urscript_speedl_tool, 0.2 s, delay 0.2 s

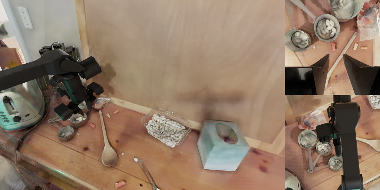R -211 440 497, 8 98 19, 61 -20 77, 29. Camera 534, 3 57 82, 100 -5 0

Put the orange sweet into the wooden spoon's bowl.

speedl(in_tool([0.002, -0.001, 0.007, -0.02, 0.01, -0.06]), a=5)
rq_move(161)
